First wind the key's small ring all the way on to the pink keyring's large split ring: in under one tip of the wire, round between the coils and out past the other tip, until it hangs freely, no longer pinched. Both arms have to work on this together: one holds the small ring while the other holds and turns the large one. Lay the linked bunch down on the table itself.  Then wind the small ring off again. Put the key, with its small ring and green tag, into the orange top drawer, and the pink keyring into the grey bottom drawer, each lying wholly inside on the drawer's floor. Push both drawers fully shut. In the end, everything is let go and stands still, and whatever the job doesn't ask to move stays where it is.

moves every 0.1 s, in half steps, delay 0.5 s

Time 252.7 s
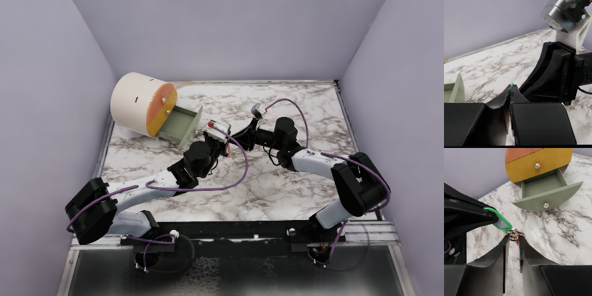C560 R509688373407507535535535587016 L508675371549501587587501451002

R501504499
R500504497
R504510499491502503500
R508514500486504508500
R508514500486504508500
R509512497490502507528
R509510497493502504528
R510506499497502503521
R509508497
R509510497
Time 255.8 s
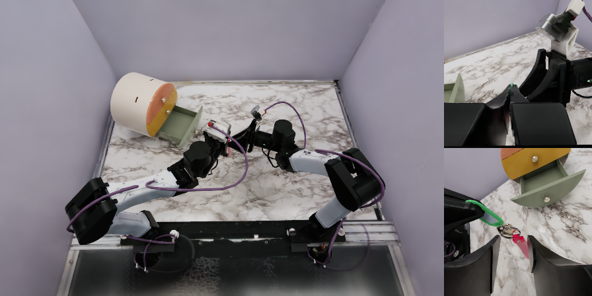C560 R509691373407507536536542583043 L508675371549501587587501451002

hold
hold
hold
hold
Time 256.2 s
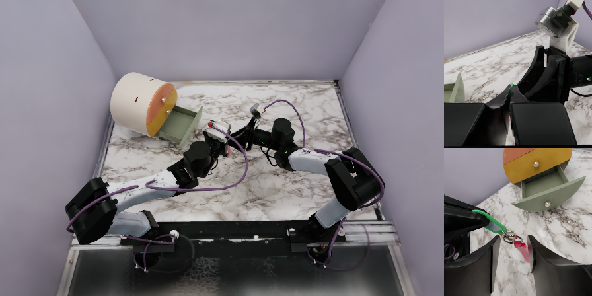C560 R508690374407506536535542584043 L508675371549501587587501451002

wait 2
R500500497500512500492
R500500497500524500492
R500500497500524500488
R506500494500518500493
R513494499501512501495
R514496498500508500500
R513496496500506500500
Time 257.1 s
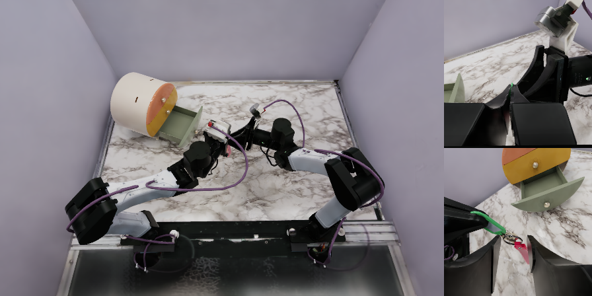C560 R507690374408506539538542583037 L507675371548501588588502452002

R513496496
R510496496500504500492
R506500494500502500492
R503504497500500500492
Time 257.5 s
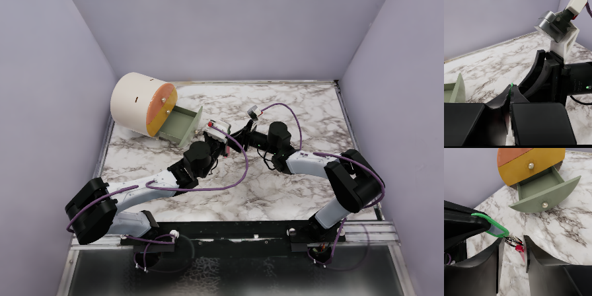C560 R506690374410507543542542581030 L507675371548501588588502452002

R500506497
R499504499
R499502499
hold
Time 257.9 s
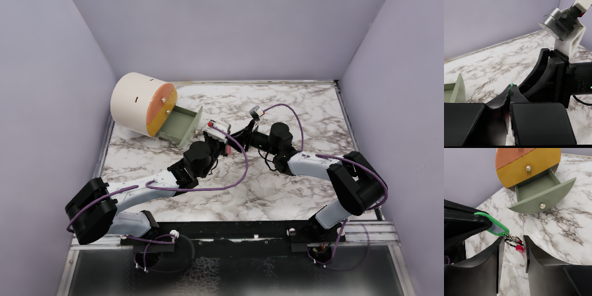C560 R507689374412506546545541580030 L507675371548501588588502452002

hold
hold
hold
hold
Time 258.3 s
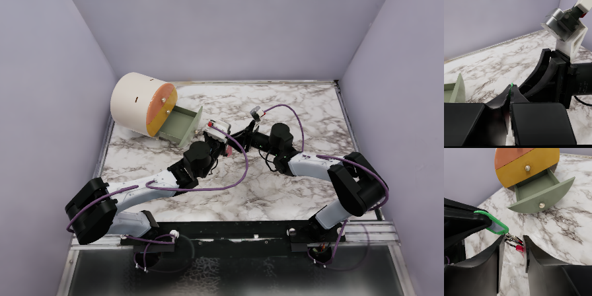C560 R507689373412506547545541579030 L507675371548501588588502452002

R500502497514498492490
R499502496527498485490
R500500494540498478490
R500500494549498473490
R500498492553498469490
R502498496556500469490
R501498499543500476490
R503500500527502482490
R503500503516502488490
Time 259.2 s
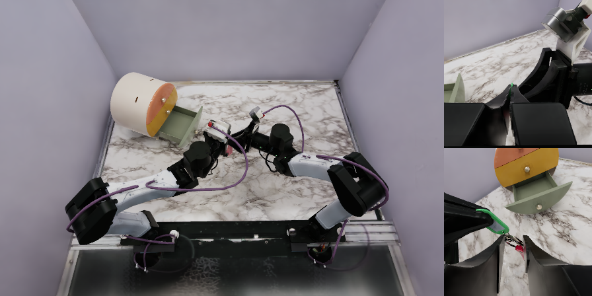C560 R507690373411506546545529584029 L508675371548501587587502452002

R503500503509502492490
R503500500506502494490
R501498499504502496490
hold
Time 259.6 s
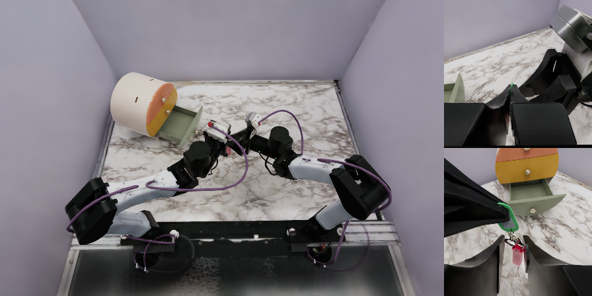C560 R507689372411505545546506589029 L508675371548501587587502452002

hold
hold
hold
hold
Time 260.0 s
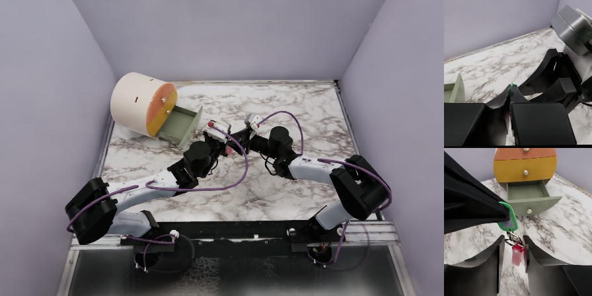C560 R507689373411506546546502589029 L508675371548501587587502452002

hold
hold
hold
R499500499513500493490
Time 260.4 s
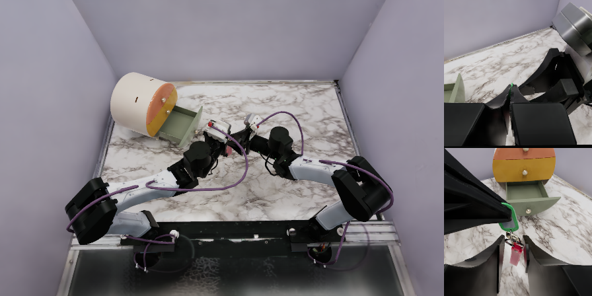C560 R508689372412506547547500588029 L508675371548501587587502452002

R499500496526498487490
R497500494539498480490
R500500494544498477490
R502500496547500474490
R501500499550500474490
R501500499550500474490
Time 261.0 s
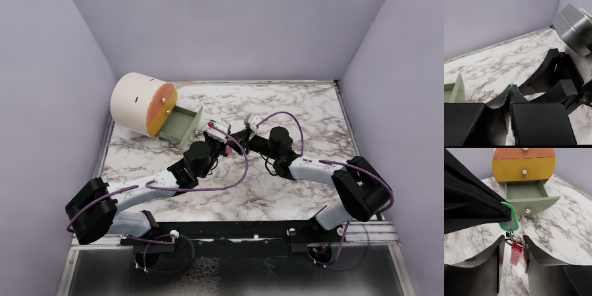C560 R507690372412507546546497589029 L508675371548501587587502451002

R502502496550498474490
R501500499537498481490
R501500499524500488490
R501498501513500493490
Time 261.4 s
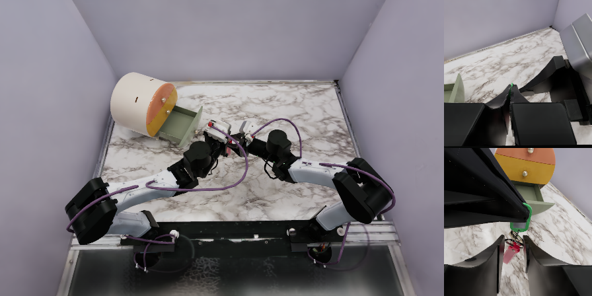C560 R507689371412507546543474586029 L508675371549501587587502451002

R501498499509500497490
hold
hold
hold
